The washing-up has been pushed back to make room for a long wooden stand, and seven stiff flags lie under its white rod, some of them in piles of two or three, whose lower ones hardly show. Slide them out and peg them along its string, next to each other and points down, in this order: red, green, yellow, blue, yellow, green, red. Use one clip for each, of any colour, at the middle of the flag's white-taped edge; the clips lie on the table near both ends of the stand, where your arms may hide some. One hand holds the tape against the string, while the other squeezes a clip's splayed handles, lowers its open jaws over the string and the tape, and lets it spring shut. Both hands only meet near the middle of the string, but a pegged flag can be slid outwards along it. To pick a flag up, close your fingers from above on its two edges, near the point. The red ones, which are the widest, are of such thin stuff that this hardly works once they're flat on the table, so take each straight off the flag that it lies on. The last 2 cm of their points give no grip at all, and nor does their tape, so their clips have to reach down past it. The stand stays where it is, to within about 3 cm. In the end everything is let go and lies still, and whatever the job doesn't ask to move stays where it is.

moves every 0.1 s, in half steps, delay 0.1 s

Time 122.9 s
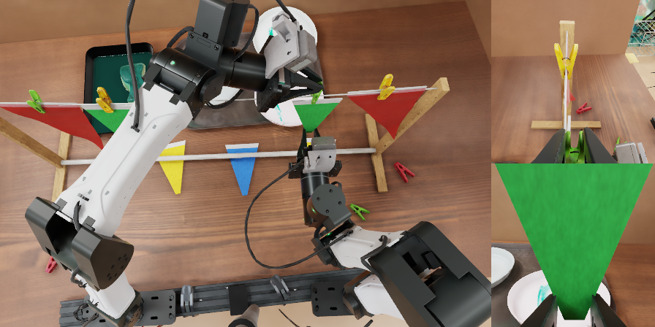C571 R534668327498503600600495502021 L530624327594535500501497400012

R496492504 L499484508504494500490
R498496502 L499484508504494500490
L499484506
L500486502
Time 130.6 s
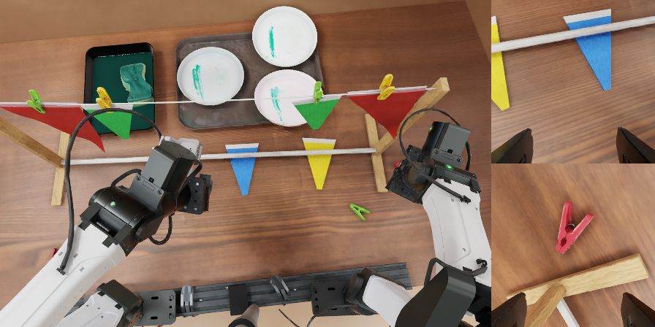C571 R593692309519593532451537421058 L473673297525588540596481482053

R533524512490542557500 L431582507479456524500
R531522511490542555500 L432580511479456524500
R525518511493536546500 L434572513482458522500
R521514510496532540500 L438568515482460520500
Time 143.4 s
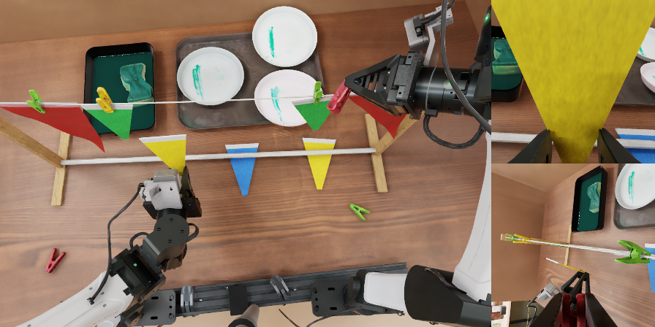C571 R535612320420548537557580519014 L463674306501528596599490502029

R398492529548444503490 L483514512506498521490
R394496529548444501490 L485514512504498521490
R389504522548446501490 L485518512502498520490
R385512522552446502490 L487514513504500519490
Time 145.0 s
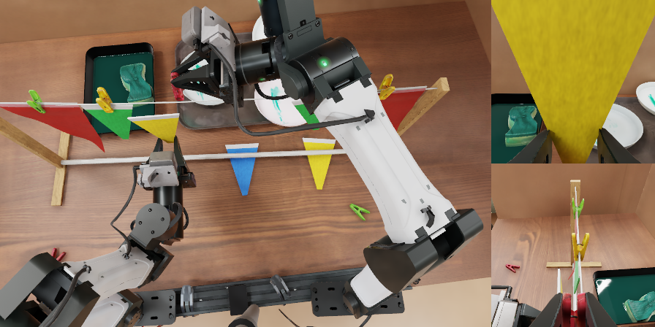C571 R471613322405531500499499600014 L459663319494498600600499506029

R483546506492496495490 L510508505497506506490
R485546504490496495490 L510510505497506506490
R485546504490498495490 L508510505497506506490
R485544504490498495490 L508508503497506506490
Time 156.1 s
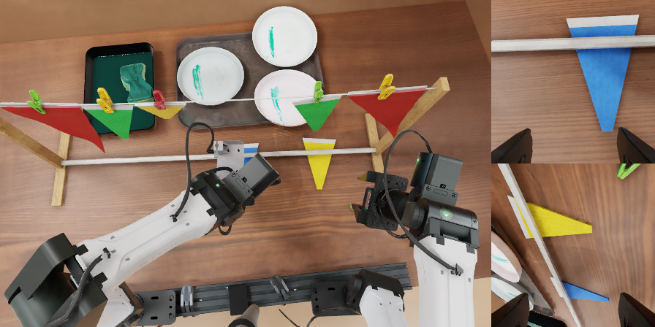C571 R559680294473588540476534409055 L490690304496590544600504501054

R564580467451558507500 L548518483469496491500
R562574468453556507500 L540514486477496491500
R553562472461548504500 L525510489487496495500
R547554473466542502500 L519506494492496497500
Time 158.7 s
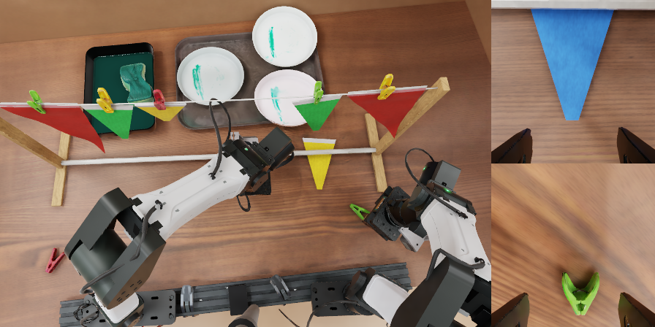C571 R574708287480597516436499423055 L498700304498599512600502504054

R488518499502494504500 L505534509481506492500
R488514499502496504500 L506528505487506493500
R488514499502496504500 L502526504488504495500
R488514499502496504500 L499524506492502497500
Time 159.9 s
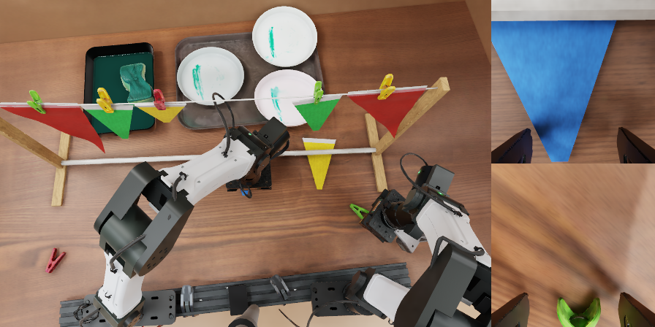C571 R574712287480597516436499423055 L501710307501600500600499502054

R492502501 L483516494
R494500501 L485514494
R496500500 L485516494
L485516494
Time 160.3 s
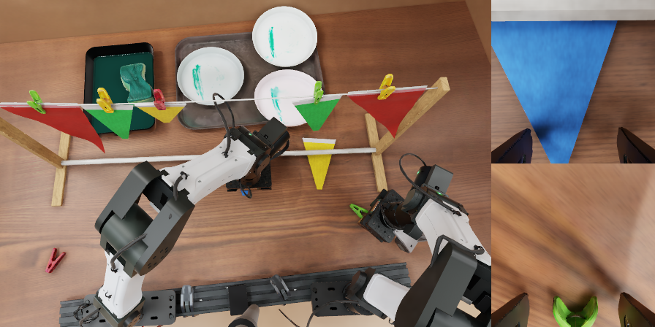C571 R573712287478596516437499423055 L501711307501600500600499502054

L485514492
L489510493
L494504495
L496504498
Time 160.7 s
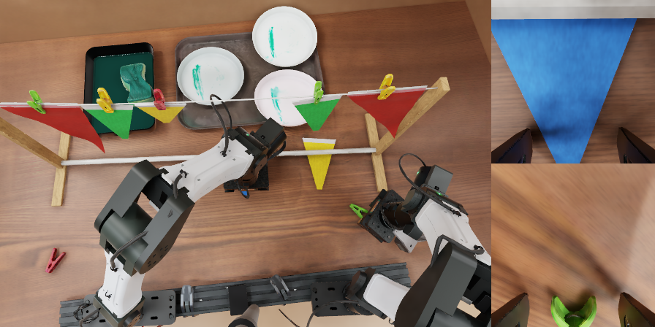C571 R573712287478596516437499422055 L499712306500600499600500502054

L496504498
L496504498
L496504498
L496504498
L496504498
L496504498
L496504498
L496502498
R500500500500500500460 L496504498500500500460
R500500500500500500460 L496504498500500500460
R500500500500500500466 L498504496500500500481
R500500500500500500484 L499504494498500500486
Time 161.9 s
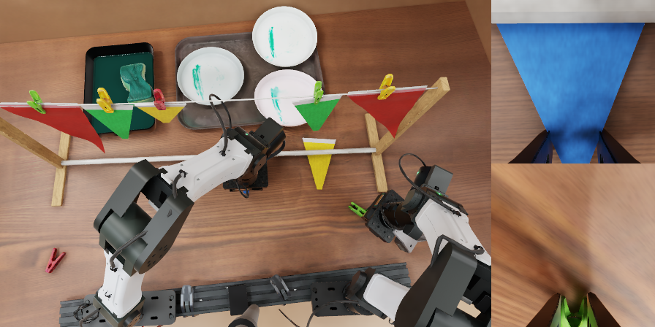C571 R573712287478596516437499422015 L499712307500600499600500502029

R500500500500500500489 L499504494498500500486
R500500500500500500489 L499504494500500500486
R500500500500500500489 L499504494
R500494498 L501498490
R500488498 L502492486
R502474500 L503490472
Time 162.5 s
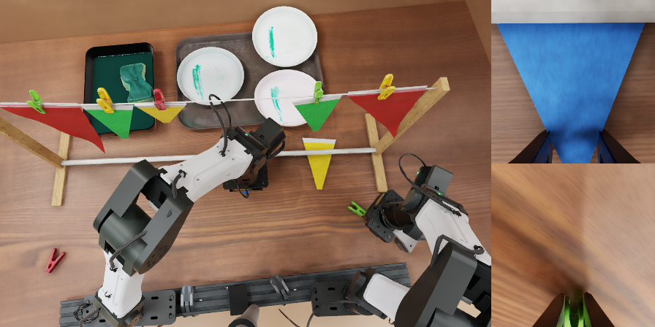C571 R573712287478596516437498422012 L499712307501600499600499502029

R504462504 L503488458
R508452515506500497490 L502486446
R516444524509500495490 L505484436
R517448528511500495490 L507482436
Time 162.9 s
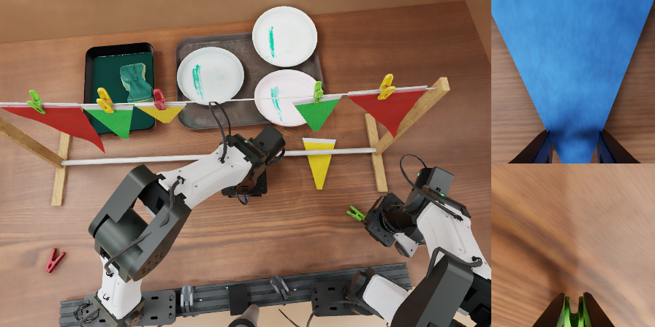C571 R571708284476596512437494422012 L498712302500600499600500502029

R515456526511500495490 L509482439
R514468522509502495490 L509480451
R514476522509502495490 L510480463
R512480521509502495490 L510480479
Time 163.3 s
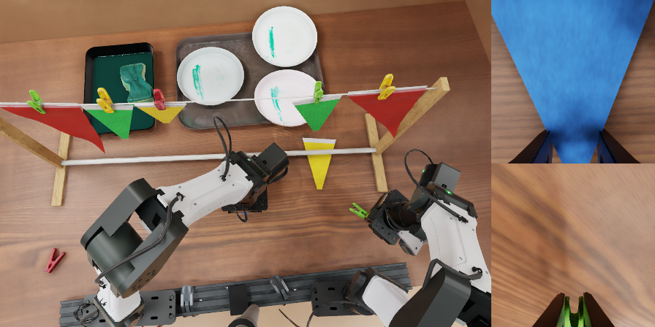C571 R571705285476596514438496422012 L498712293498600498600502501029

R512480519507502495490 L511480487
R512480519506502497490 L511480493
R512480519506502497490 L511480493
R510484515506502497490 L511480493
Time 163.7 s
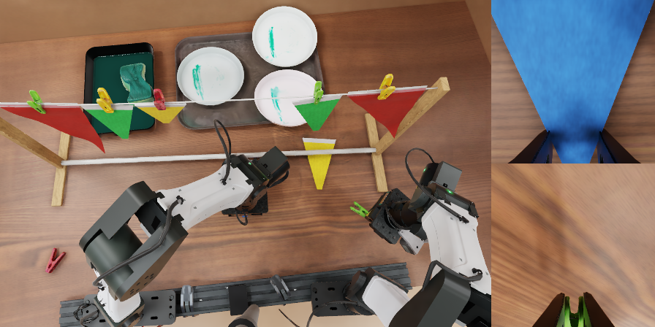C571 R572704286477596515438497422012 L498712292498600498600502502029

R505492509 L511480493
R504496504 L510480499
L508482505
L504488504
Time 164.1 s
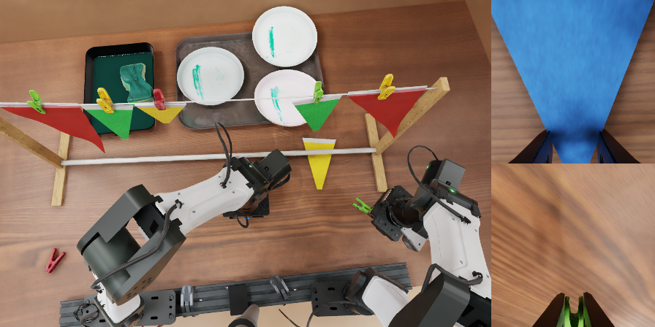C571 R573702287478596517438500422012 L499711290499600498600501502029

L502492504
L500496502
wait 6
R496496502502496500490 L500498500504502500490
R494492503504492498490 L500496498508502501490
R485480508512482497490 L495492493518502500490
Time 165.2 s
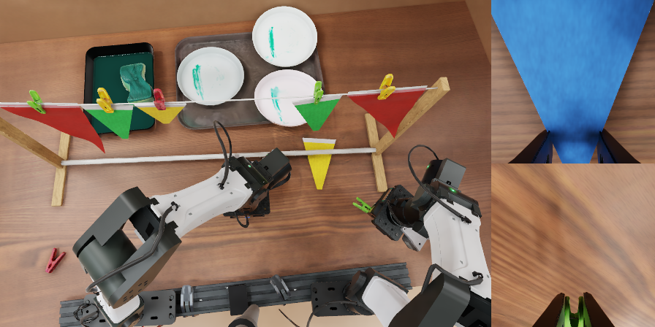C571 R573702287478596517437500422012 L499709291501600499600499503029

R478468514521472494490 L491492493530502501490
R465452522531458491490 L483490494538500504490
R457442526537448492490 L478488498542498506490
R453436527541442490490 L474486503543496509490
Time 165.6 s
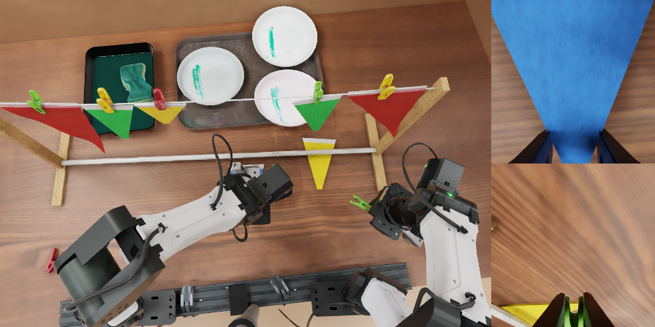C571 R570697289479595524447510415012 L500707288505599514600495499029

R451432529543438491490 L471486509545496509490
R447432528543436489490 L470484515545496509490
R443430526543436489490 L466482516547496509490
R443430524545436489490 L467478523547496509490
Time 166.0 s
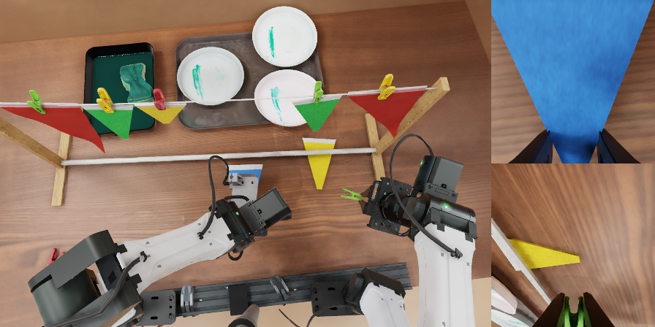C571 R562686293475589537474531408012 L498704287506594534600495497029

R443430522545436489490 L467474525548496507490
R441430522546434487490 L467472529548496507490
R439428522546434487490 L465470528549496509490
R438426519548434487490 L466468533549496511490
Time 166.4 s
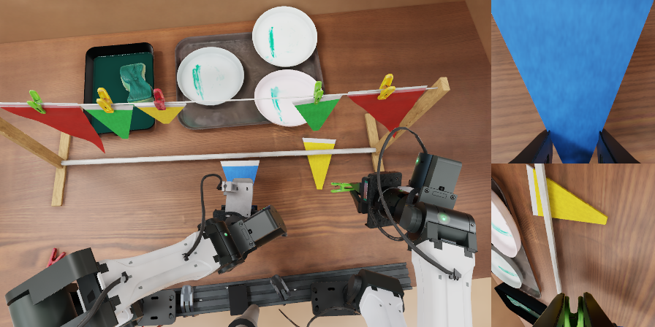C571 R554675297467581548504552414012 L496700290508583555600493496029

R438424519548436487490 L464466534549498513490
R438422519550436485490 L466464535547498513490
R436422519552436485490 L464462532545498515490
R436422517552436485490 L466464533542496517490
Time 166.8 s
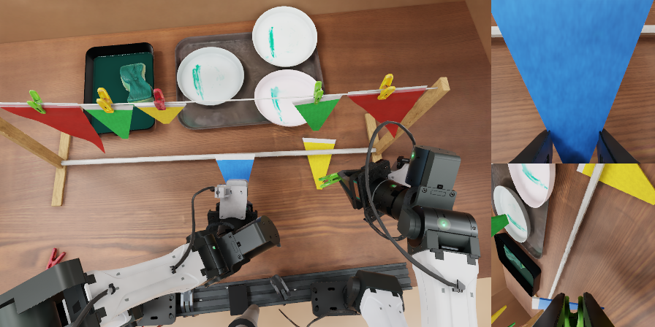C571 R545664300456572553531568433012 L494694294509568573600492495029

R434422513552436485490 L467468531538496518490
R434422513552436485490 L469472529534496520490
R432426513552436487490 L469472527532494520490
R432430513552436487490 L471474527530494519490
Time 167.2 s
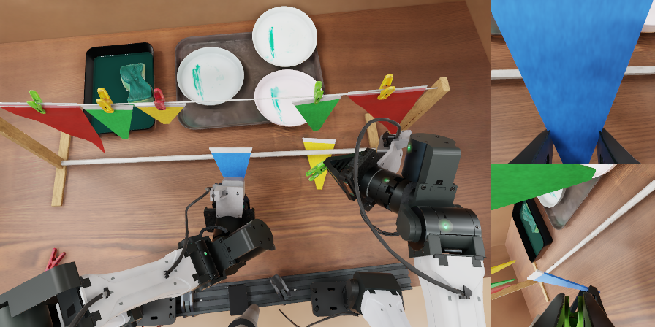C571 R536652303444562555552578465012 L493688299509553584600493494029

R433430509552436487490 L471476527528494519490
R431430509552436485490 L469478527524492519490
R431430509554436486490 L465482526522492520490
R430434511556438488490 L467484525520492520490
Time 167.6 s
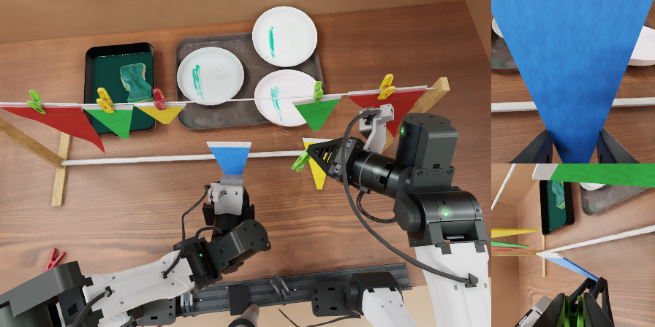C571 R526641305431554549562579501012 L492682303509539591600493493029

R432436511556438488490 L469488525518490522490
R433440509555438490490 L471490525516490522490
R434440511557438490490 L471494525514490522490
R434446511559438492490 L471502525512490523490
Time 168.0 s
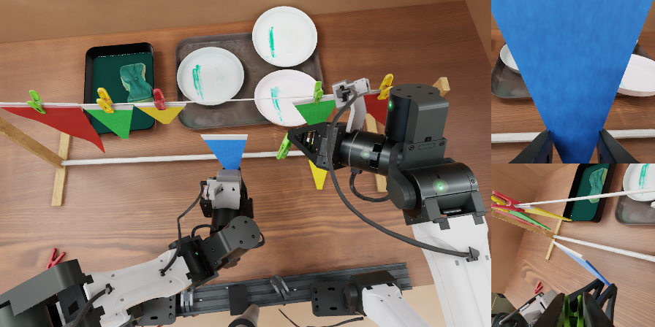C571 R516631308421547540560570537012 L491676307507528596600492495029

R434448513559438492490 L473506525512492523490
R436454515561438493490 L473506523510492523490
R438458517561438495490 L473510523509492525490
R442468518559440496490 L477506524509492525490
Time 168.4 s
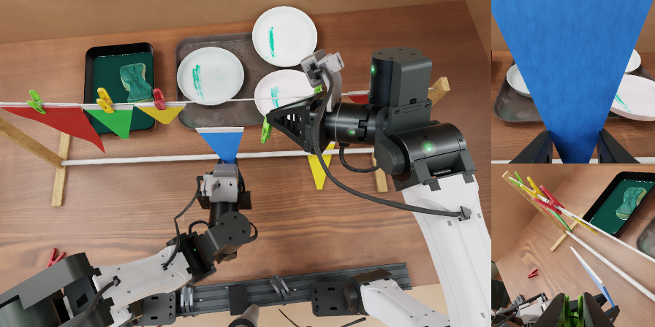C571 R507623312413541528548553570012 L490671311505518598600493496029

R444474520559442498490 L477510526507492525490
R447480522558444500490 L477508526507492525490
R451484523556446502490 L479508526508492523490
R457490522554450504490 L483510526508492523490
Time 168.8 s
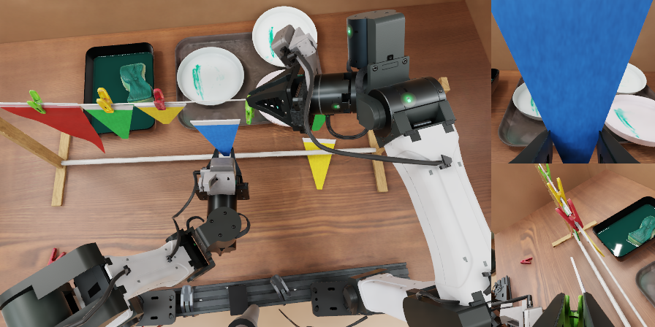C571 R499619318409539514528532590012 L488666315501509600600495499029

R461494522552452506490 L485510527506494523490
R468498517546460507490 L487508527506496521490
R472500513539466508490 L489504529508496519490
R479500506529474507490 L497510524504498519490
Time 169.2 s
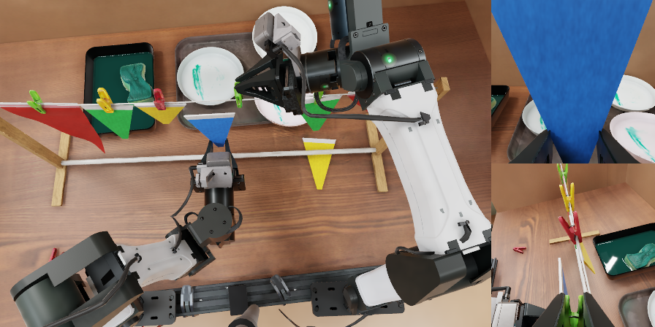C571 R495619323407537504509513599012 L485663318497501600600497503029

R482498502523478507490 L502516520500500518490
R484500498515484506490 L506514515500502514490
R486502497510488505490 L507512513499502510490
R487502495504490504490 L509516511497502510490
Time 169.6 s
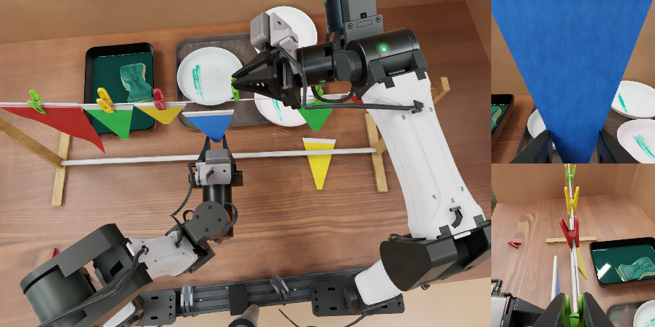C571 R493618324406535501502502600012 L484662320496499600600500504029

R488504495502490504490 L507516511497502510490
R488504497502492504490 L507514511497500508490
R490504497500494502490 L507516511497500508490
R494502497 L505510511497500506490
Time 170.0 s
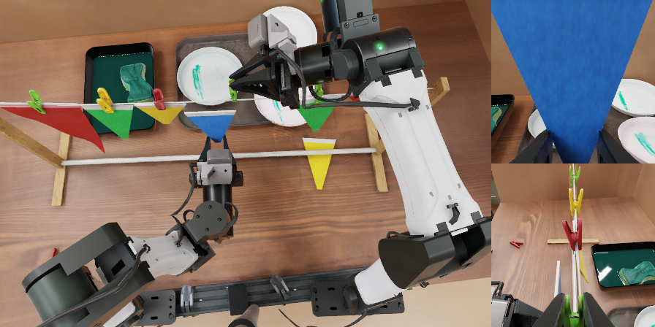C571 R492619324406534499499501600012 L484663320496499600600503504029

L503504506
L504500504
hold
hold
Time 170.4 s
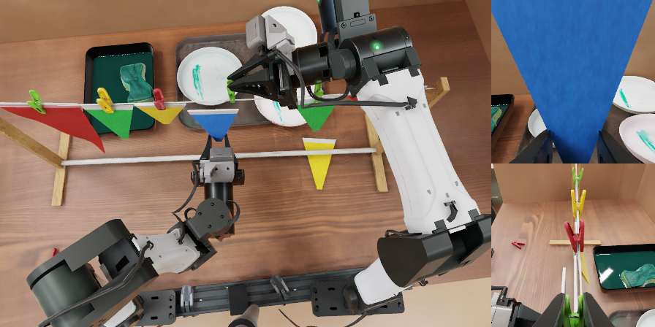C571 R492619323406534498498501600012 L485664321496500600600504504029

hold
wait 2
R494504503 L497502510
R485508504 L496504518
R479510506 L496506520
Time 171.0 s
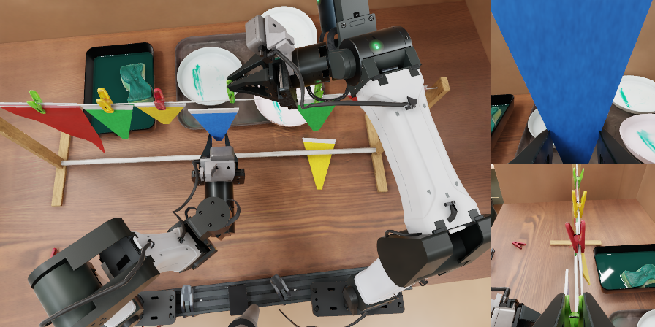C571 R491619323406534497497500600012 L484664322496500600600505504029

R479514508 L500504516
R483522508494504497490 L500502514
R487528511492504497490 L501500512502504498490
R487534511490504495490 L501502506
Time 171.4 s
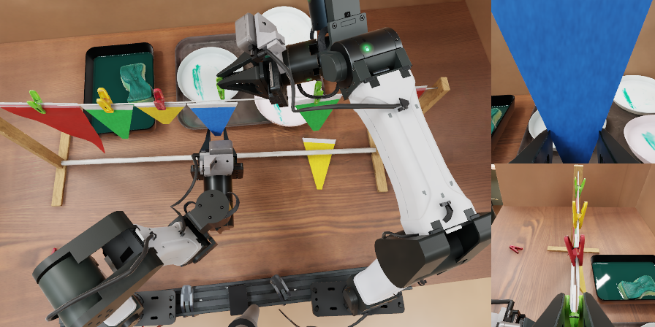C571 R487617324405531497495496600012 L484665325496500600600505504029

R487536511489506493490
R487536511491506493490
R493534509491506493490
R497532508491506493490
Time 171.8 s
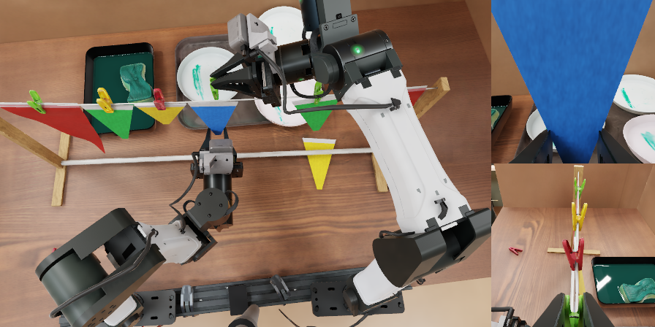C571 R485618324405531496495497600012 L484666325497500600600505503029

R501530508491506493490
R501530508493506493490
R501528508492506495490
R501528508492506495490
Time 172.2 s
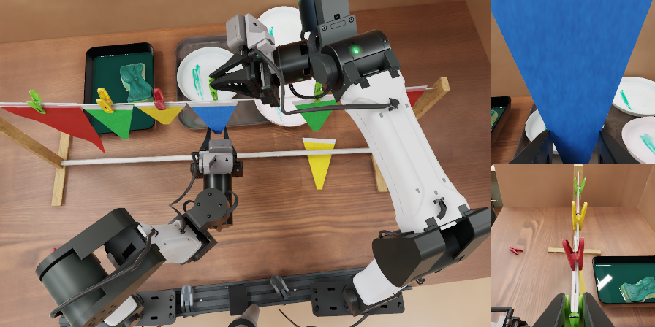C571 R485619324405532496495498600012 L484665325497499600600504503029

R501520506494504495490
R502510504
R502504502
hold
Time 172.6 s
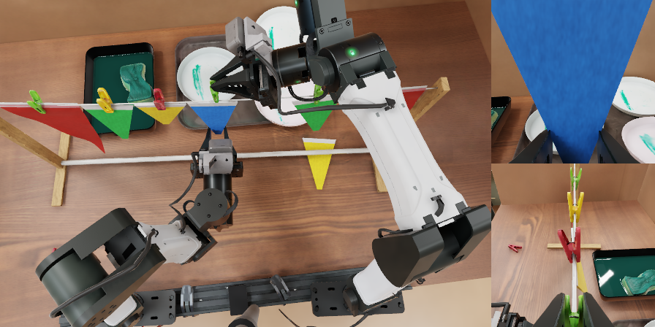C571 R485621325406533497497501600012 L484665325497499600600504503029

hold
R500504498
R499508494
R499510494
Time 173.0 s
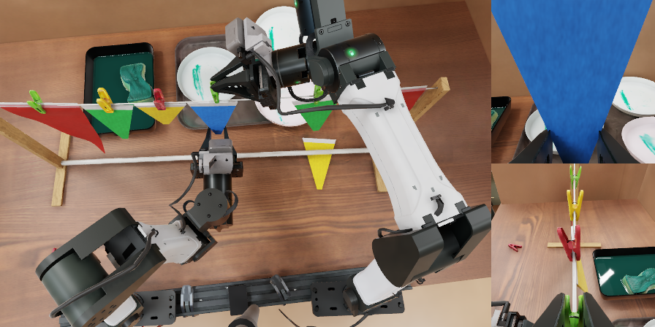C571 R485622325406534497497501600012 L484665325497499600600504503029

R497506494
R497498492
R497496492
R497496490
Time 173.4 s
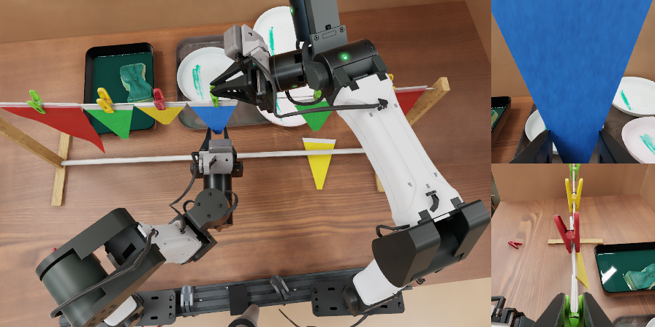C571 R484627325406534497497503600012 L484665325497499600600504503029

R497496490
R497494490
R497490488506500503490
R497490488506500503490
